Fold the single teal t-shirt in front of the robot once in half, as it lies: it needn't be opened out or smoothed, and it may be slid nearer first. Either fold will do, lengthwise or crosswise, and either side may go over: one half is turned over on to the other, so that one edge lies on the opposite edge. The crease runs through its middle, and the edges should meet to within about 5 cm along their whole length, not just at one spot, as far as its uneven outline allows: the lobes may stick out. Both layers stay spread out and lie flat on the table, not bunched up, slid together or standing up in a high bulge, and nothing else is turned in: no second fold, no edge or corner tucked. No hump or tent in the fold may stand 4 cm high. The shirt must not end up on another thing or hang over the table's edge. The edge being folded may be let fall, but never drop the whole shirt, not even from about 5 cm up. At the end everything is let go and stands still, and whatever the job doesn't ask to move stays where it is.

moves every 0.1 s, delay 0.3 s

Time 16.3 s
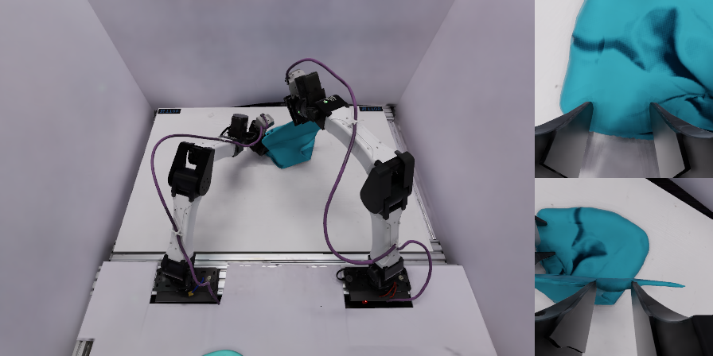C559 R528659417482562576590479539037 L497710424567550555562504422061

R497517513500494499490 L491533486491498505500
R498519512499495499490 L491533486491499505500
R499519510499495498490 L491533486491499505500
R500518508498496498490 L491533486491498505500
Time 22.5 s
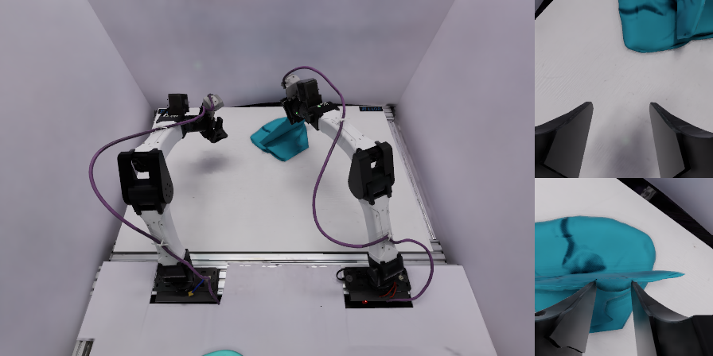C559 R523674436466555576584482551037 L455680417567549556562504422061

R500495498 L500505501
L500505501
R501503499 L500505501
R501504499 L500505501
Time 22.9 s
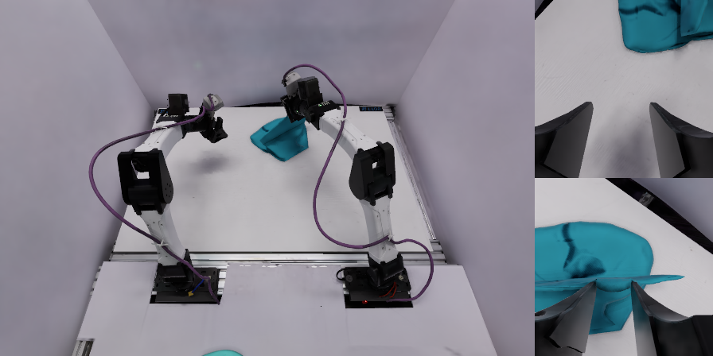C559 R522671436466554577584482550037 L455680417567549556562504422061

R501504500 L500505501
R501504500 L500505501
R501504500 L500505501
R501504500 L500503501
R501504499
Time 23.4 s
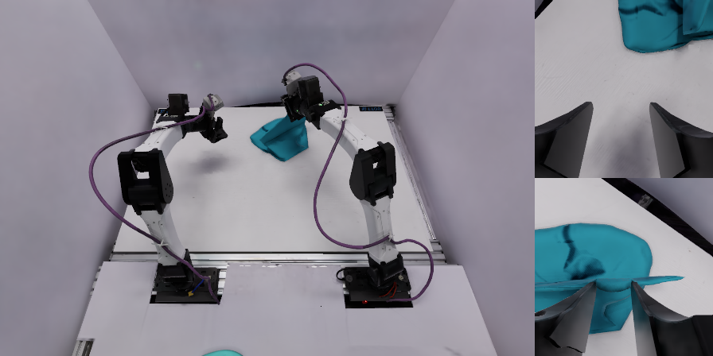C559 R523670436466553577584482550037 L455680417567549556562504422061

R501504500
R501504499
R501504499
R501516499500500500490
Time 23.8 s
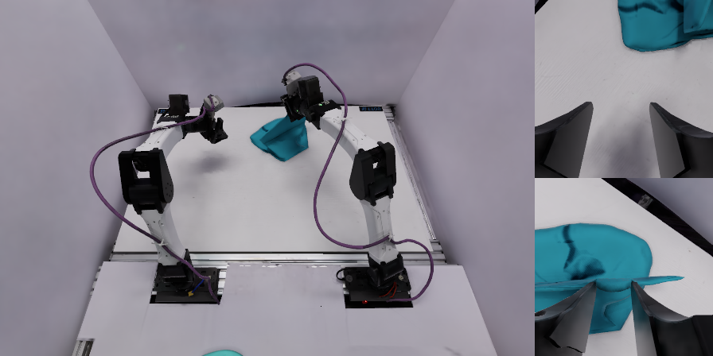C559 R523670436466553577584482550037 L455681417567550555562503422061

R500529500502500500490
R496541506506498502490
R492545513510496503490
R491526516512496504490
R484521525511493507490
R481534529506490507490
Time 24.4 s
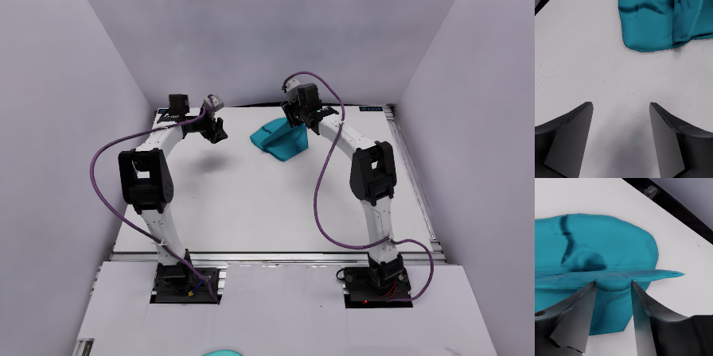C559 R523679435466554577584481551037 L455681417567550555562503422061

R483537526503490506490
R485543527498489507490
R488552522492490507490
R490555517490491506490
